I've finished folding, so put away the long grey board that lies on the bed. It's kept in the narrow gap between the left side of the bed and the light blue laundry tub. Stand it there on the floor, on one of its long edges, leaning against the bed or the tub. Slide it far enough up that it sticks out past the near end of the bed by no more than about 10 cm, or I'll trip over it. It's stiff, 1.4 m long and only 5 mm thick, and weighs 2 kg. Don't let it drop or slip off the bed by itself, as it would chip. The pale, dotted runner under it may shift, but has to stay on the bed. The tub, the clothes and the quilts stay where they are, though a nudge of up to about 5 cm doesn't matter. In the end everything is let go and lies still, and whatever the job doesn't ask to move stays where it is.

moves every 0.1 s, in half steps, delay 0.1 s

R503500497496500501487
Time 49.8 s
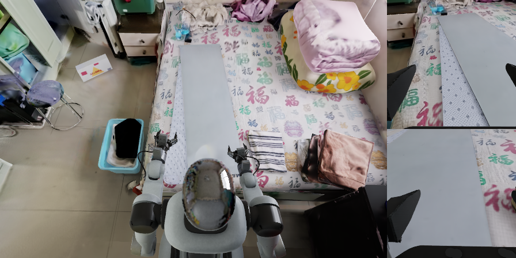C561 R566836407488531594599498514099e584786250 L460797413515527595599501484099e439792254

R504502492494500500487
R510498484487500500478
R512498479482500502485e532486490
R520492471476500503478e540484487
R520494464470498503485
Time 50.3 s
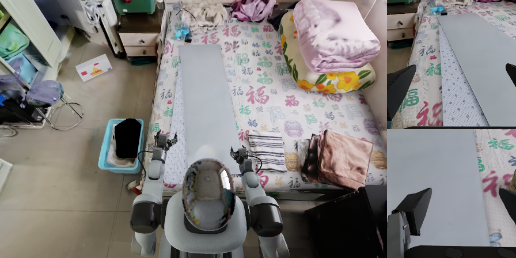C561 R570839402487546588599502513072e588785249 L460797413515527595599501484099e439792254

R521492460465500503477
R526490462465500503484
R526490462466500504477
R528492464465500503485
R527490464465500503483e699392572
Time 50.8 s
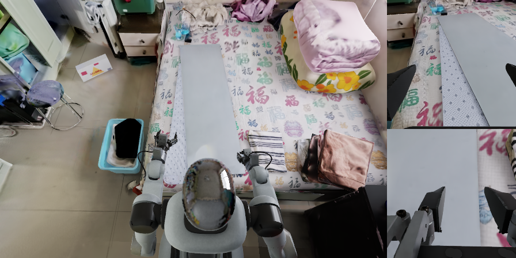C561 R575840391485571568599512509039e601777252 L460797413515527595599501484099e439792254

R528500456462496499490e701364592
R521514454464494499494e642380585
R523520461470494497500e590408572
R515532474479498498500
R518542484485500498500
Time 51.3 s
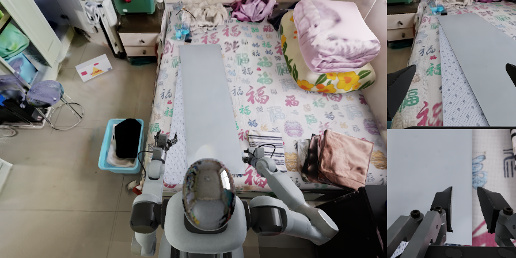C561 R580843382483587546598515508030e631756268 L460797413515527595599501484099e439792254

R509546489492500500500e510486524
R509540495e514482523
R507534496
R505524496
R504518501e510484520
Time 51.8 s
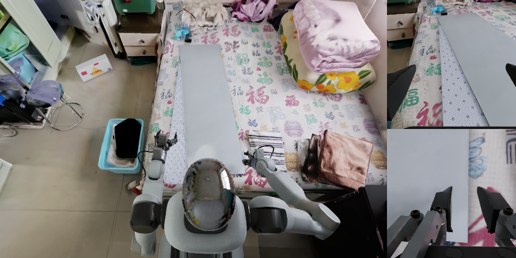C561 R581850381482588544598516508030e633754272 L460797413515527595599501484099e439792254

R504518501e515478527
R508520500
R506520498
R504516501
R504514501e509484520
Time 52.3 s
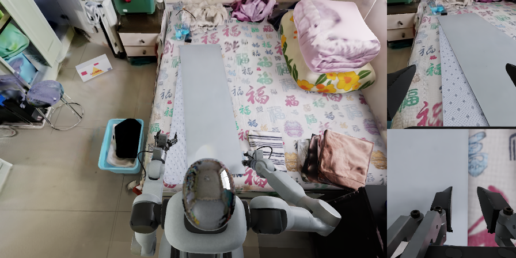C561 R581854381482588544598516508030e635751276 L460797413515527595599501484099e439792254

R504510501e510482520
R510506499
R506504498
R506504500
R506502500
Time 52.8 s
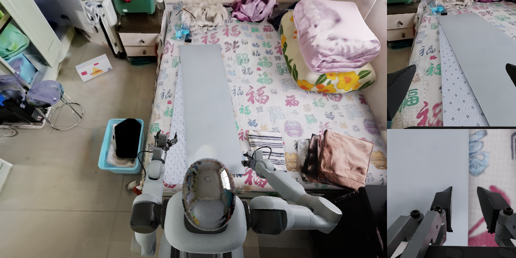C561 R581855381482588544598516508030e635750278 L460797413515527595599501484099e439792254

R506502500
R504502501
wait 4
R497506499
R497512499
R495520497
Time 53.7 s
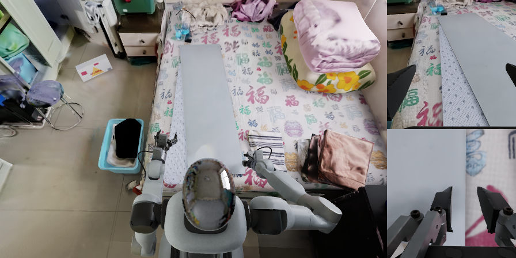C561 R581856381483588544598515508030e635750278 L460797413515527595599501484099e439792254

R497520497e501496516
R497518497e504492518
R501512497
R501514497
R499514498
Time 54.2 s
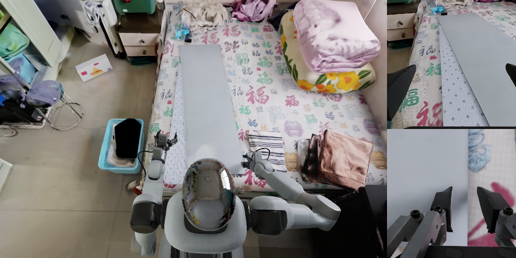C561 R581860381483588544598515508030e635750280 L460797413515527595599501484099e439792254

R499512498
R500510500e502492514
R500508500e503490516
R501506497
R503506495
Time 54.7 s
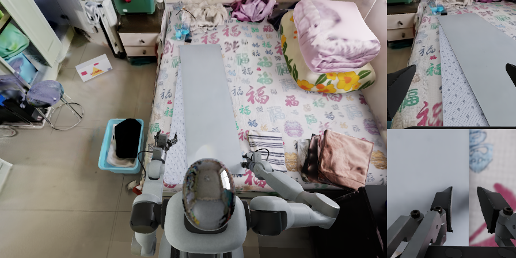C561 R580861381482588544598516508030e635750282 L460797413515527595599501484099e439792254

R503504495
R503504495
R503504495
R503504495
R503504495
R503504497
R503504497
R503504497
R501504497
R501502497
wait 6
R499502498 L498502501497502499500
R499502496 L498506501496502495500
R495504497 L492510502491504492500e454494513
R491504497 L492518500486506488500e438490517
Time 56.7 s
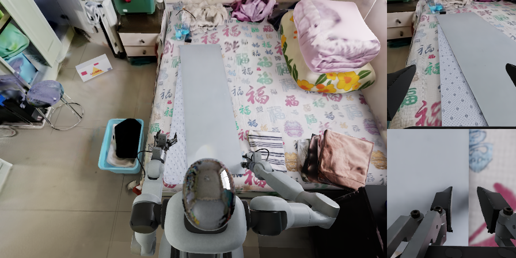C561 R580861381483588544598516508030e635750282 L460798412518530594598496483099e437791255

R482504495 L486522502481510485500
R475502495e498500513 L488530502479512479500
R464502492498500501500e496502514 L478530505476510478500
R453500492499500503500 L480536504473512475500e439486540
R441500487499500504500 L479532507473512475500e424480545
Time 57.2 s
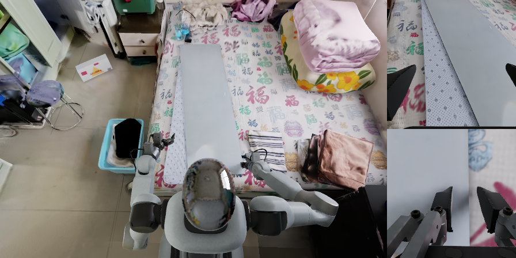C561 R580862381487589544599512505029e635751284 L458804412535542584593473475099e424789263

R432500484500500506500 L474538504472512477500
R426502479498500507500 L482536504471514475500
R419502475497500509500 L478538503472514477500e383436549
R406502473497500511500 L475544501472512477500
R394502470496498514500 L479546500471512475500
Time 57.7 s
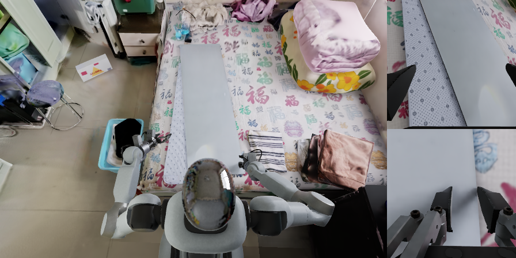C561 R578862382493588547600508500030e633753284 L454811413554550567581447474099e402779273

R383502468497496516500e480526509 L480544502471512475500e419426563
R500500500500500500500 L500500500500500500500
R500500500500500500500 L500500500500500500500
R470506499 L526496488495508491500
R464502499500498508500 L493504504
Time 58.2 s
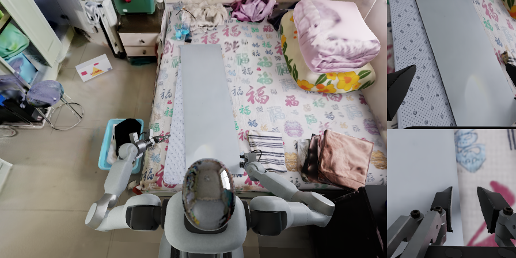C561 R577861382495588547600507498029e633753284 L453813413563550560574437476099e391769280

R489500497
R491502497
R491502497
R491500497
R491500497
R491500497
R491500497
R490500495 L498502501497502497500
R488500495499498504500 L498506501494502495500
R487500493498496507500 L490512503491504492500e477472526
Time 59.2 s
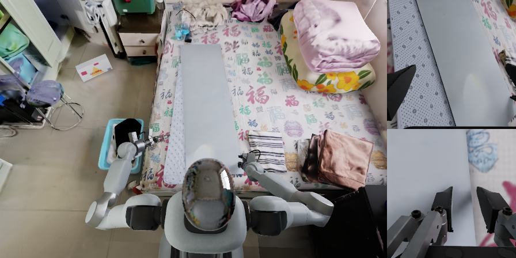C561 R577861381493588547600509499029e633753284 L453814412565550557571434477099e389767284

R489500493498494507500 L490516501488506487500e472464536
R491500492499494509500 L477528505481508485500
R494500494499494509500 L480534504475510481500
R496500493497494509500 L471538507474510479500
R496500493497494509500 L464542507473510479500
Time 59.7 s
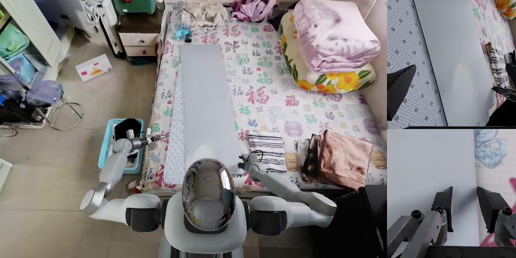C561 R576861380484588545599516503029e634751283 L451820412580545540555418484099e386758299

R494500494499494509500 L468552506474510483500e500438605
R490500495499494509500e508484506 L468554506477508488500
R486498494500496506500e507488508 L479560507484506490500
R481498493 L491566505487504493500
R473498494 L497570505493500498500
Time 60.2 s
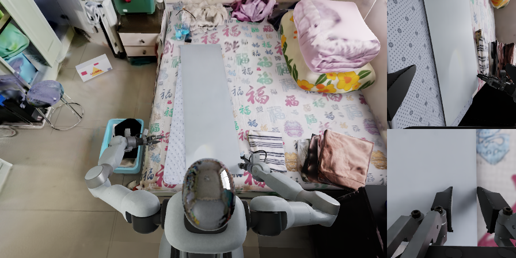C561 R576861379480588544598520505029e636748284 L448831412587540528544410493099e389751317

R468498493 L500568506
R460498492499498504500 L505558503
R453496490498498507500 L508550500e544522532
R446496490498498507500 L503534501e534512527
R439496488498498507500 L501522502e528508523
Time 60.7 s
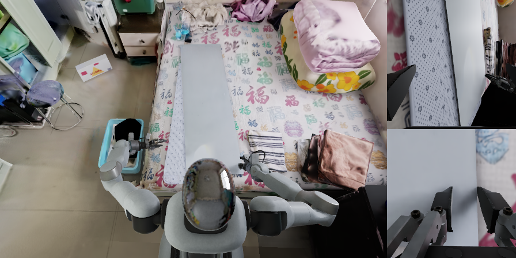C561 R576862379484588544599517503030e635750284 L449844412587541528544411495099e398757325

R433494486499498509500 L501508504
R426494484499498511500 L503502503e512502511
R419494483500496513500 L506498505e510500512
R414496481498496513500 L505498503e510500512
R414496481498496513500 L507500502
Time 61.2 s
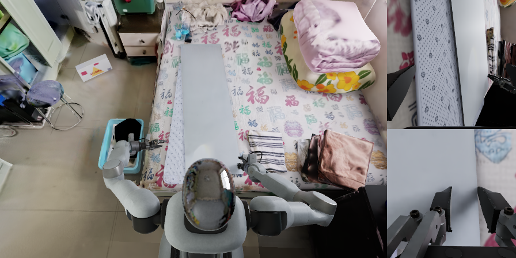C561 R573861379486588545599516501031e634751284 L448845412586542528545411495099e400757327

R412496480498496513500 L507498502e509502510
R500500500500500500500 L500500500
R500500500 L500500500
R498502501
hold
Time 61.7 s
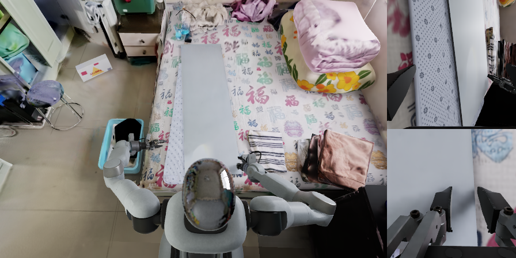C561 R573861379486588545599515500029e634751284 L449845412587541528544411494099e400757327

hold
hold
hold
hold
hold
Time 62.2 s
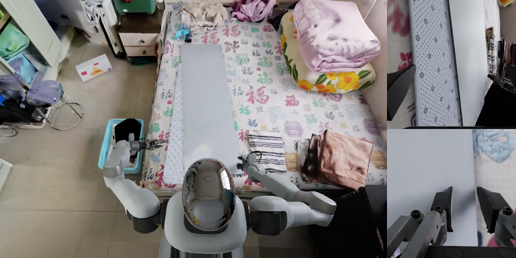C561 R573861379486588545599516500029e634751284 L449845412587541528544411494099e400756327

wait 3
R498500501499500503500
R496500499499496504500
R494498500500494506500
R491498499500494506500
R487496500500494506500
R483494499
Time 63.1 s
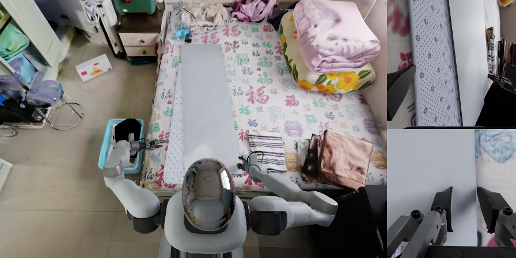C561 R573861379481588544598519504029e635750284 L449845412587541528544411494099e400756327

R481494500
R475492500
R468492499499500503500
R463492497
R457492497
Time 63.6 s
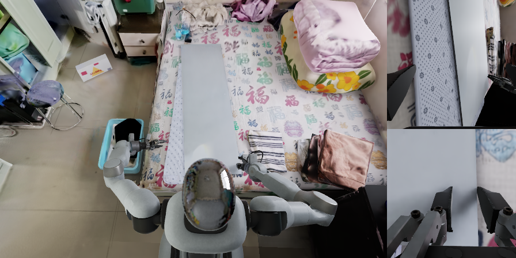C561 R573861379483588544598518502030e634751284 L449845412587541528544411494099e400756327

R450492495502500506500
R444492495502500508500
R439492492500498508500
R432490490499498511500
R427490489499496511500
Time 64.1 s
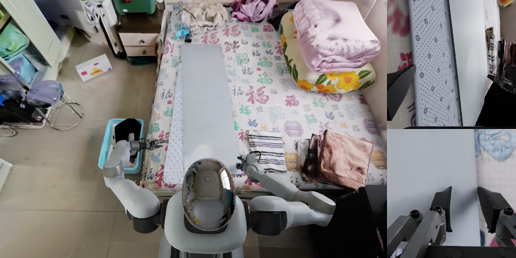C561 R571862379487588545599515499031e633753285 L449845412587541528544411494099e400756327

R425492488500496513500
R438492488501496510500
R442492489500498508500
R439492488499496509500
R439492488499496511500
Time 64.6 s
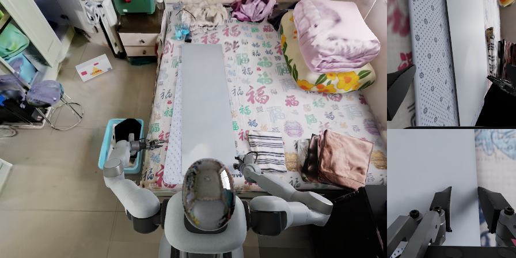C561 R567861378487588545599516498031e632754285 L449845412587541528544411494099e400756327

R444492488499496511500
R450494488499496509500
R455494489499496509500
R457494489499496509500
R457492489499496509500
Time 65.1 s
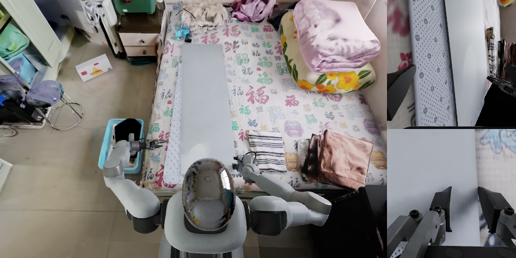C561 R566861378486588546599517498031e631755285 L449845412587541528544411494099e400756327

R457492489499496509500
R457494489499496509500
R459494490499496509500
R459494490500496508500
R459494490500496508500
R459494490498494507500
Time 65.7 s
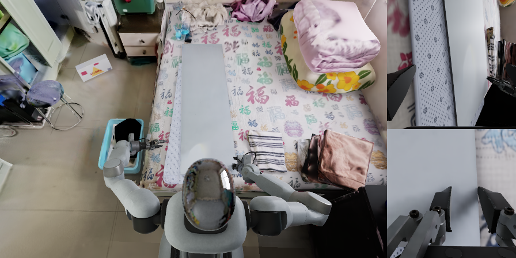C561 R565861378486588546598517497031e631755285 L449845412587541528544411494099e400756327

R459494490498494507500
R459494490499496509500
R462494491500496508500
R462494491500496508500
R462494491498496507500
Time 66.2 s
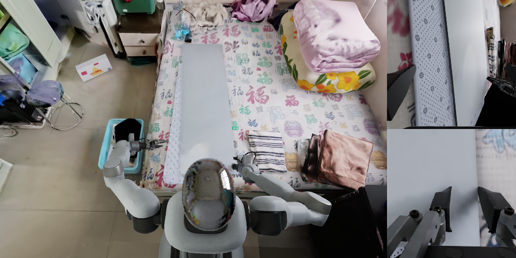C561 R565861378486588546598517498031e631755285 L449845412587541528544411494099e400756327

R462492491498496507500
R462492491498496507500
R462492491500496508500
R462494491500496508500
R462494491500496508500
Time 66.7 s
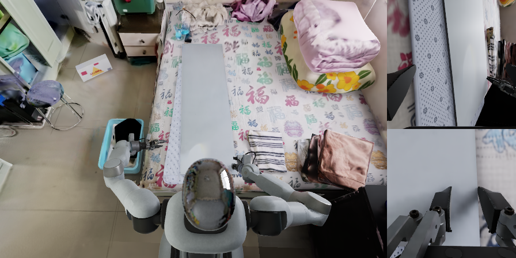C561 R565861378486588546599517497031e631755285 L449845412587541528544411494099e400756327

R462492491498494507500
R462492491498494507500
R462492491500496508500
R462494491500496508500
R462494491500496508500
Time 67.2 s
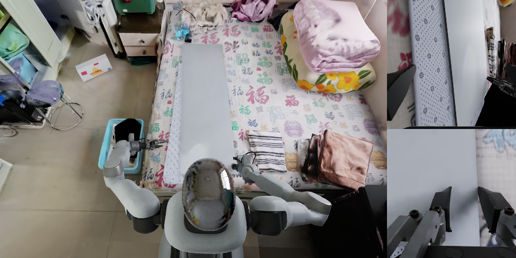C561 R565861378486588546598517498031e631755285 L449845412587541528544411494099e400756327

R462492491498496507500
R462492491498496507500
R462492491498496507500 L501504502
R459494490500496508500 L500508506
R455494489500496508500 L500518513
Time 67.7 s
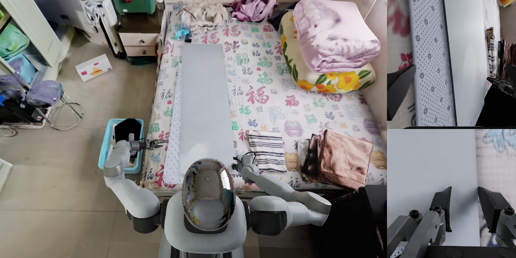C561 R565861378486588545599517497031e631756285 L449846413587541528544410494099e404758329

R448492489500496508500 L497524516
R442492489499496509500 L493528517
R438492488499498509500 L485528519
R435492487499498509500 L481526514499492509500
R439492488499496509500 L480514504499496504500
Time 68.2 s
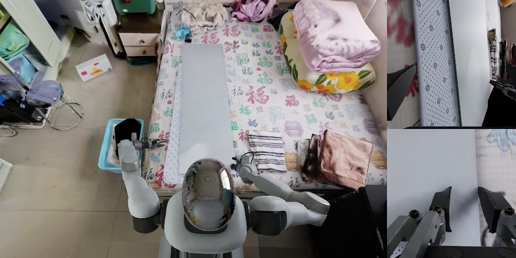C561 R562861378487588546599516496031e630757285 L450851417586542530546411494099e419764335

R450492488499496509500 L495506497
R461494489499496509500
R461494489500496508500
R461494489500496508500
R463494489498496507500
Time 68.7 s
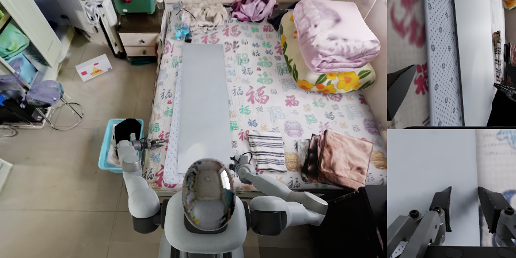C561 R561861377487588546598517496031e629758285 L449851417585543530546412495099e419764336

R463492489498496507500
R463492491498496507500
R463494491498494507500
R463494491498494507500
R463494491500496508500
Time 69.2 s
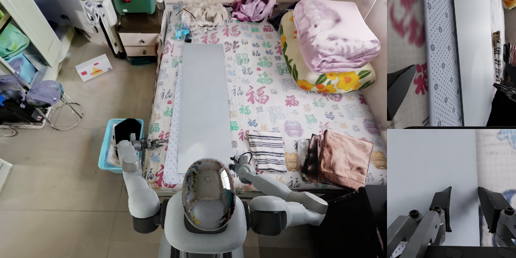C561 R560861377486588546598517496031e629758286 L449851416585543530546411495099e419764335

R465494490500496508500
R465494490500496506500
R465494490498496507500
R465492490498496507500
R466492492498496507500
R466494492500496506500
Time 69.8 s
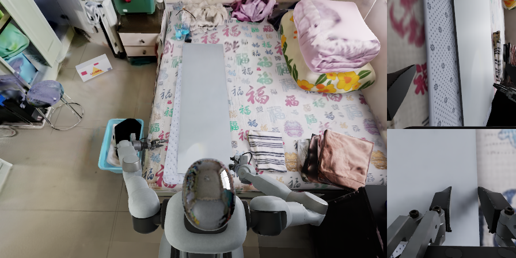C561 R560861377486588546598517496031e629758285 L449851416585543530546411495099e420765336

R466494492500496506500
R466494492500496506500
R466492492500496506500
R466492492500496506500
R466494492500496506500
R466494492500496506500
R466492492500496506500
R466492492500496506500
R466494492500496506500
R466494492500496506500
R466492492500496506500
R463492491498498507500 L499502498500498500500
R462494491498498507500 L498502494503496501500
R455494491500498508500 L499506490504492499500
R457492490500496508500 L498504492502492499500
R457492490500496508500 L490510495501494504500e548516506
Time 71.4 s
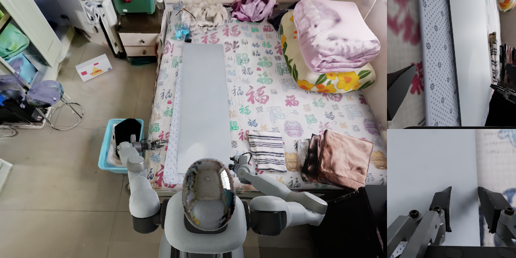C561 R560861377487588546598517495031e629759286 L453852415586539532543410494099e426767336

R457492490499496509500 L469502501502496506500
R457492490499496509500 L485498505
R457492490499496509500 L495496504
R457492490499494509500 L494498502
R457492490499494509500 L494498502
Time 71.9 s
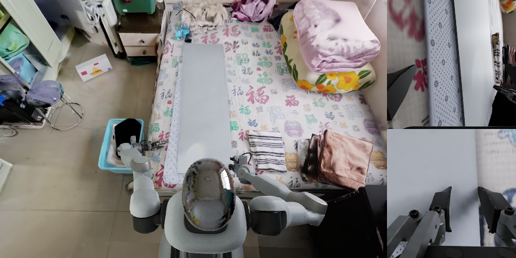C561 R560861377487588546598517495031e629759285 L450852415585541533545411494099e431769337

R457492490499496509500 L494498502
R459492490500496508500 L496500501
R459492490500496508500
R459492490499496509500
R459492490498496507500
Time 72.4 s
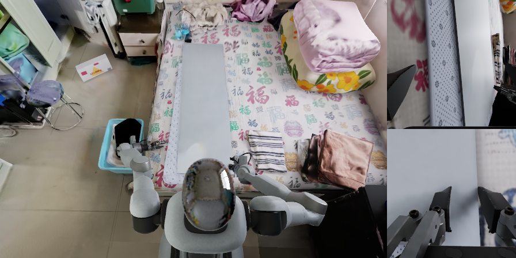C561 R560861377487588546598517495031e629759285 L449852415585541533545411494099e431769337

R459492490498496507500
R459492490499494509500
R500500500500500500500
hold
hold
